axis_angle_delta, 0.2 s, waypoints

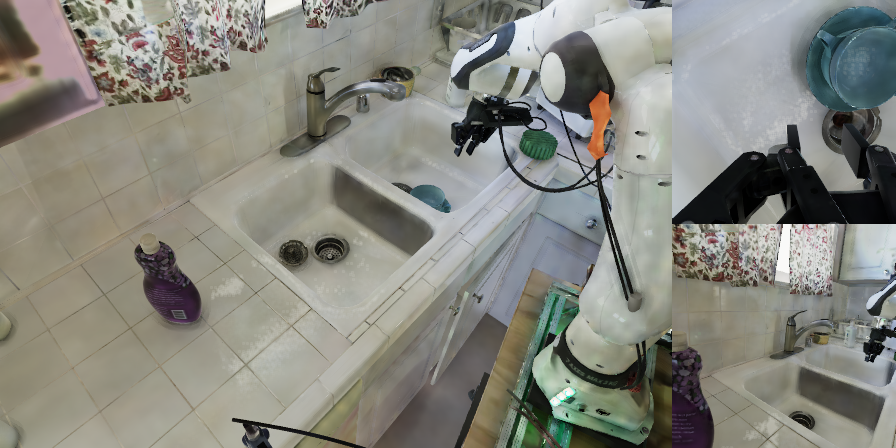R 416 -461 10, 12 10 -99, 64 75 15, 36. Camera 206 568 761, 36 -58 -73, -85 -52 0

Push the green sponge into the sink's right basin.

position: -3.9 -1.2 3.0; rotation: -0.11 0.11 -0.99 23.0; gripper: 4.4
